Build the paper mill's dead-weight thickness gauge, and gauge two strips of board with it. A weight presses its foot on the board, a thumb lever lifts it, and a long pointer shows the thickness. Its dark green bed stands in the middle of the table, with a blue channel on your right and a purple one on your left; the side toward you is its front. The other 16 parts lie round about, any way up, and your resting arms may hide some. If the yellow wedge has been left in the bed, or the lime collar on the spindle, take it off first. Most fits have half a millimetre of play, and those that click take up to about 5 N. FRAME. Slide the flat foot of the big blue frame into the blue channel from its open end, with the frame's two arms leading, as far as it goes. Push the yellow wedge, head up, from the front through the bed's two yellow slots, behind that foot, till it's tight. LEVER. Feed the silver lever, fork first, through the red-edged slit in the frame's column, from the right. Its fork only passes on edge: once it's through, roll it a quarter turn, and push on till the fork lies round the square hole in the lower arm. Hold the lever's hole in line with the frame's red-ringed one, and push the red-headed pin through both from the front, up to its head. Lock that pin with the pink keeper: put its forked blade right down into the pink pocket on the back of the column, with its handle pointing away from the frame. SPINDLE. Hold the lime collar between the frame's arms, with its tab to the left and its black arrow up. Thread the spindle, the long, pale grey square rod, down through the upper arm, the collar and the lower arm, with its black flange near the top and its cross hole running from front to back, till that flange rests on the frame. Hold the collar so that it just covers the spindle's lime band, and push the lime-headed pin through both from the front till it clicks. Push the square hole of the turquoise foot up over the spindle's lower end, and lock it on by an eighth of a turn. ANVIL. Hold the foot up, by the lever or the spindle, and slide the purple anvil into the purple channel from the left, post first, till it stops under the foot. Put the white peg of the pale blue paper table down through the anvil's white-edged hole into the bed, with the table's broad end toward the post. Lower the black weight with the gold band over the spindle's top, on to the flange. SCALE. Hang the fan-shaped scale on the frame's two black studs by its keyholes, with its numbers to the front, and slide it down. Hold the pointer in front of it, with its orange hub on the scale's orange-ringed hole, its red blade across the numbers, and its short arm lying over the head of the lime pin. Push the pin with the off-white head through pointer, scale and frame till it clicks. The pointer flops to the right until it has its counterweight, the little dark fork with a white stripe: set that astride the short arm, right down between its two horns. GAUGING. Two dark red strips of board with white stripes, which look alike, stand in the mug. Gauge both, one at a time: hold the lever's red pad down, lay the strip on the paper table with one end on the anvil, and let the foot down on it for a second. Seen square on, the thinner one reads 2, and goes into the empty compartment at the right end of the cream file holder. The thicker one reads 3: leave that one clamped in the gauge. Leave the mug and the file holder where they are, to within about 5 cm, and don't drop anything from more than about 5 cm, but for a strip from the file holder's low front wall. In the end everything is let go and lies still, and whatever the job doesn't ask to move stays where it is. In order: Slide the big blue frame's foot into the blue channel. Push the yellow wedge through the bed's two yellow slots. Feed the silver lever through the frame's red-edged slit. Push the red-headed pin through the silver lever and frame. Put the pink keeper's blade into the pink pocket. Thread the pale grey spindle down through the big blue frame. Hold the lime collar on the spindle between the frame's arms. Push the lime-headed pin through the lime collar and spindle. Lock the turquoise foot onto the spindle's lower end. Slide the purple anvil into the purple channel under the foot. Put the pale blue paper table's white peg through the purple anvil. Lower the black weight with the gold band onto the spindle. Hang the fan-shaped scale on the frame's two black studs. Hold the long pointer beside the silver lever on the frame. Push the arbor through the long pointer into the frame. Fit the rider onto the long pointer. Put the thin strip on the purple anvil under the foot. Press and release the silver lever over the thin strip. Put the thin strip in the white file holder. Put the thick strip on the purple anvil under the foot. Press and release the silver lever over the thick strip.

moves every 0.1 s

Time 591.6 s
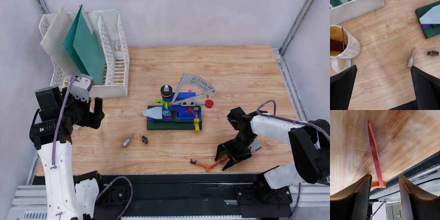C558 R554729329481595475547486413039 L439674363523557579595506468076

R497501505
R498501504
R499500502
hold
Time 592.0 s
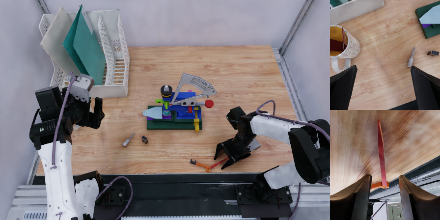C558 R553730330480595477547488412039 L439674363523557579595506468076

hold
hold
R500500500500499500460
R500500500500499500460
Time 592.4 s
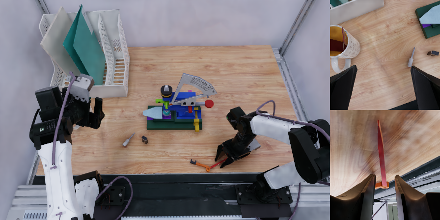C558 R553730330480595477547488412016 L439674363523557579595506468076

R500500500500500500473
R500500500500500500495
R500500500500500500495
R500500500500500500495
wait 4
R502493496498500499495 L504509499500502500470
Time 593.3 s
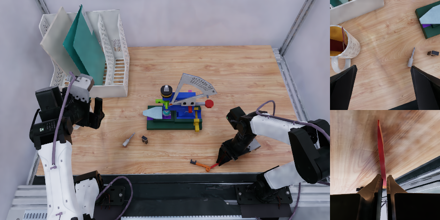C558 R553730330480595477547488412006 L439674363523557579595506468073

R504486492496500498495 L507517499499504501470
R504478493496500498495 L511531496498506502477
R503471496 L514541494496508502500
R501470501 L513541494497508502500
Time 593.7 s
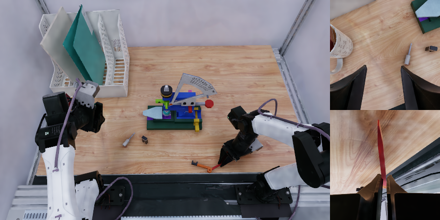C558 R554726329481595474547485413006 L443682361527559576593504463046

R500474504501500500495 L512541494497507503500
R500480503501500500495 L512541495498507504500
R499482505502500501495 L514545494497508504500
R499485506 L509533497498505503500
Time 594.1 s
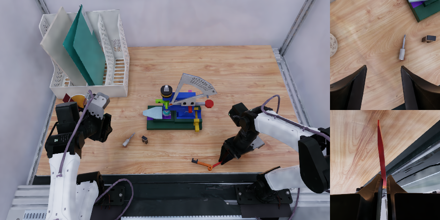C558 R554721329481595475547486413006 L448695357533563571589504455046

R499488506 L508533498498505503500
R499490505 L509534497499505503500
R499491504 L513542494498507503500
R499492505 L514545491496507503500
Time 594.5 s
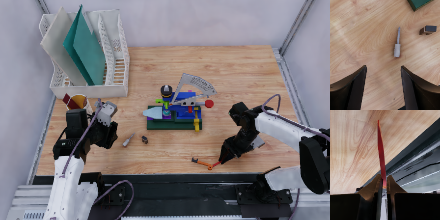C558 R553721329481595475547486413006 L451706355536566566586504449046

R499492505 L511539494497506503500
R499493505 L509533496498505503500
R500495503 L505521499499502502500
R501498501 L505518499499501502500
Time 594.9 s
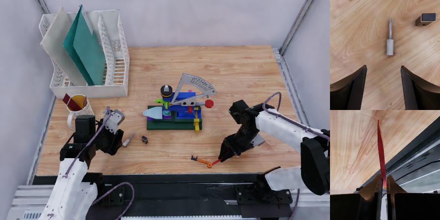C558 R553719330481595476547488412006 L455714353539568562583504444046

R501499500 L505517499499501501500
L505521498498501501500
L503518497497500501500
L503514501
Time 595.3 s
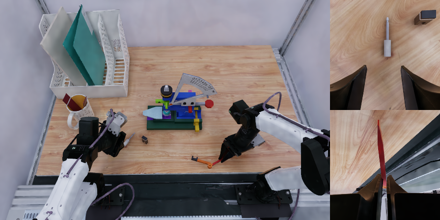C558 R553719330481595476547487413006 L456718352540568561581505442046

L504512503
L504513503
L503515501497499500500
L503515499497499500500
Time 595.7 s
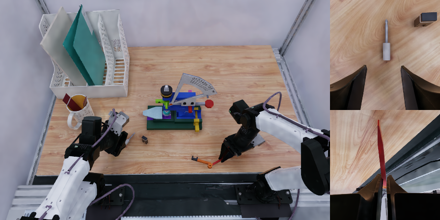C558 R553719330481595476547487413006 L457720354540569560581504442046

L503515498496500500500
L502513498497500500500
L501510498
L501508498
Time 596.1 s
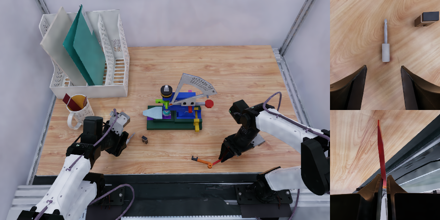C558 R553719330481595476547487413006 L458721354540570559581503441046

L501507497
L501507497
L501508496
L500507496
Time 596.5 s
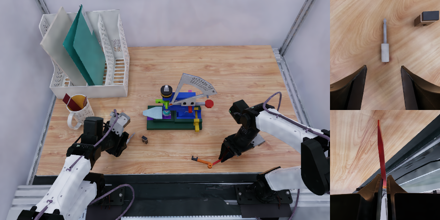C558 R553719330481595476547488413006 L458722353540570559581503441046

L500504498
hold
hold
hold
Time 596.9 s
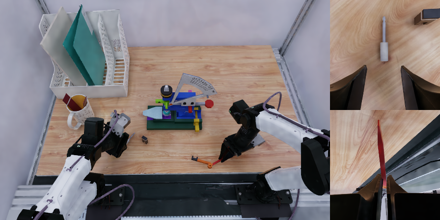C558 R553719330481595476547488413006 L458723353540571558581502442046

hold
L502500504501499500500
L504501508
L505503510
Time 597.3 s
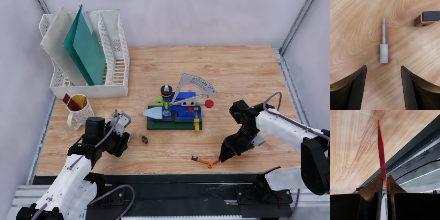C558 R553719330481595476547488413006 L459723354540571558581502442046

L505504511
L505504510
L505504510503500499500
L505505509503500499500
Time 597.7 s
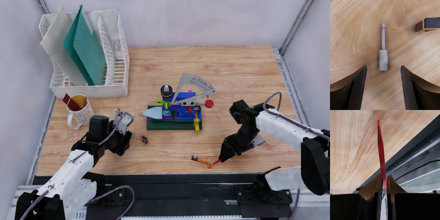C558 R553719330481595476547488413006 L460726356540572557581502442046

L504506509
L505505508
L504504508
L503503506
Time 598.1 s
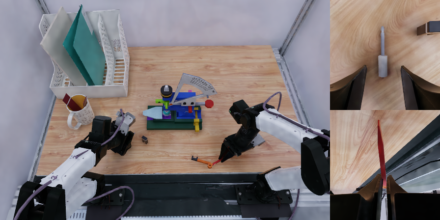C558 R553719330481595476547488413006 L461729357540572557581502441046

L502503505501500500500
L501503502
L501504501
L500502501
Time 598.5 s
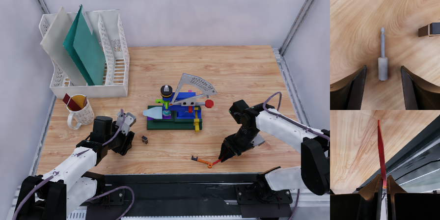C558 R553719330481595476547488413006 L461730357540572557581502441046

hold
hold
hold
hold
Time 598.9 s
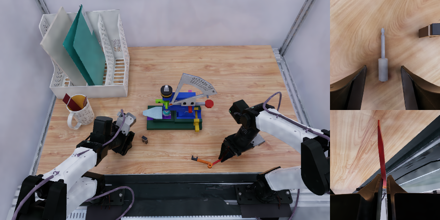C558 R553719330480595476547488413006 L462730358540571558581502441046

L500501500499500500460
L500500500499500500460
L500500499499500500466
L499501498499500501489
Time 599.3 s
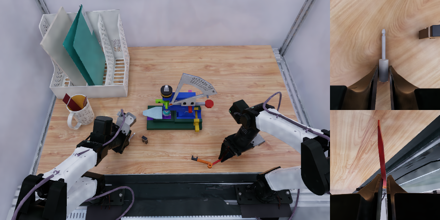C558 R553719330480595476547488413006 L462730358540571558581502441013

L499501498499500501489
L499501498499500501489
L499501498
L499501498
L499501498
L499501498
L499501498
L499501498
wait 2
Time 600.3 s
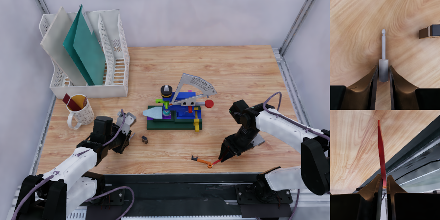C558 R553719330480595476547488413006 L462730358540571558581502441013

R499499504505498497495
R499498509510496494495
R495494517519493492495
R491490523525490490495
R487486527531489490495
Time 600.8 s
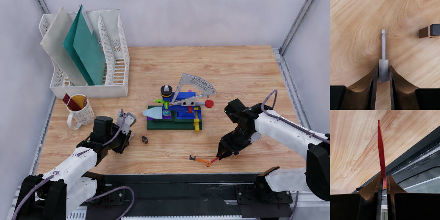C558 R551717333486598489555498416006 L462730358540571558581502441013

R486484530533490490495
R485483531534491491495
R485482533535493492495
R484480535536494494495
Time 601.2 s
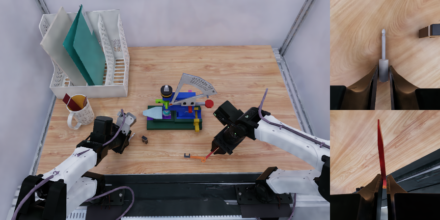C558 R545713338491598516566517427006 L462730358540571558581502441013

R483478535537495496495
R482476536537497498495
R481475535537498499495
R481475534536499500495 L499497497498500500490
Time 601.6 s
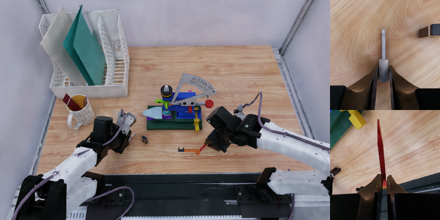C558 R539708344489589543572537442006 L462730358540571558581502441013

R482476533535500501495 L498493494497500501490
R483477532534501503495 L499483495
R485478530534502503495 L500474498499499500490
R484476529534503505495 L503468507502496497490
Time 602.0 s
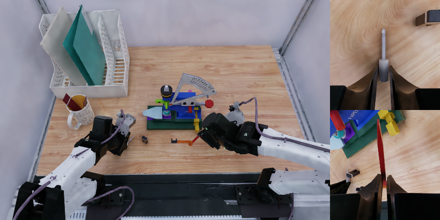C558 R532703350484574565572554456006 L460729354537577552581500442013

R483473529534503506495 L507463515506494494490
R483471528533505508495 L518463517506486487490
R483470527532505509495 L528463517505480481490
R485471525530506510495 L546455517504473470490
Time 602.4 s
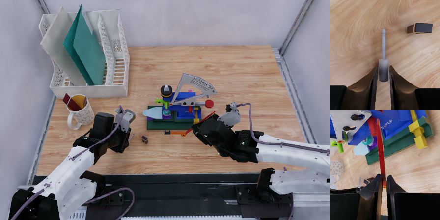C558 R526698356479554581567568472006 L464723353537575554586494450013

R486473523527507511495 L558446520503467461490
R488476521524507511495 L568436521502465452490
R488476518522507511495 L574428523502464445490
R490478516520507511495 L574425522499467441490
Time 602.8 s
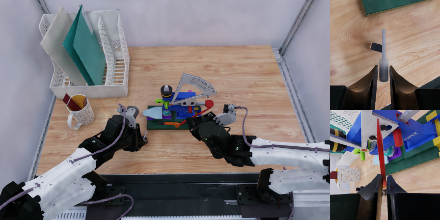C558 R521694362478537590560578483006 L481715353544566560589464474013

R492480514519507511495 L573423520497470438490
R494484512516507510495 L565429518496475442490
R496487510513507509495 L559435515495480447490
R498488507510506508495 L547444512497486457490
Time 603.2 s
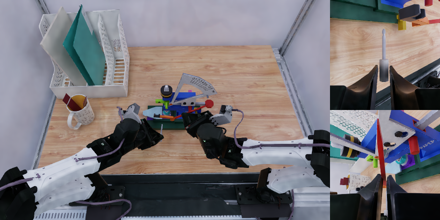C558 R517691366479524595554584491006 L498704354555552566571430496013

R500490504508505507495 L538453510498491465490
R502493502507504505495 L526459516502494473490
R502497501506504504495 L518465521505496480490
R502500502505503502495 L512470525506497485490
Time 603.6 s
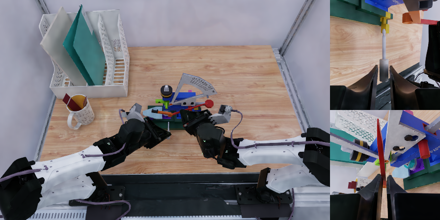C558 R515689367479519596549587493006 L503702356558547566560420504013

R502501502504503502495 L509471526507497488490
R504501505503502501495 L509469521507498488490
R505501507503502501495 L511466516508500488490
R507501510502502500495 L513462512509501487490
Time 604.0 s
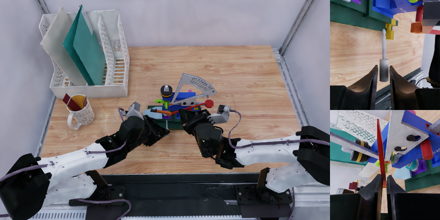C558 R515689369480518596549587494006 L502704359555549567561421508013

R506501511 L513462512509501487490
R504500511 L512463512509500488490
R502499510 L512463512509500488490
R501498510502501501495 L511466512509500489490
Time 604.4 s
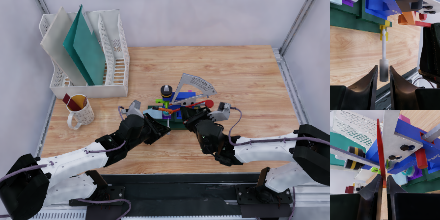C558 R516691372481519596551586493006 L503700360557545568558419505013

R501495511503501502495 L508473509508500490490
R500492509503501503495 L505481506506500493490
R499490506503501503495 L504488503504500495490
R498488503504501504495 L502494501502500497490
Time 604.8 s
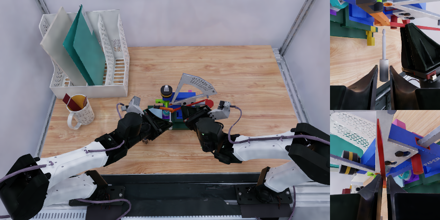C558 R517692374482520596551585492006 L505694362560538570552415501013

R498488502504501504495 L501498500
R499489502503501503495
R500490502503501503495 L499503498
R500491502503501503495 L499504498
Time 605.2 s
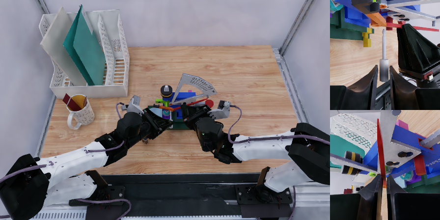C558 R517691374482518597550586493006 L506693362561536571551414500013

R500492502503501503495 L499504498
R500495501 L499504498
R501498501 L499504498
R502501500 L499504498
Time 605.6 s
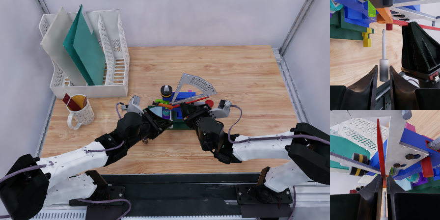C558 R516689375481515597547588495006 L506693362561536571551414500013

R502503500 L499504498
R502503500 L499504498
R501503500 L498504498
R501503500 L499504499
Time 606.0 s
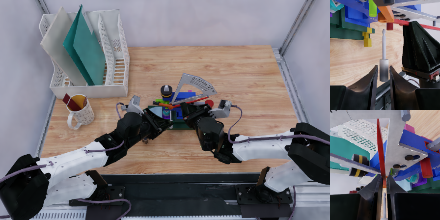C558 R517689375482515597548588495006 L505693362561536571551414500013

R500503500 L499503499
R500502500 L499503499
L499503499
L499503500
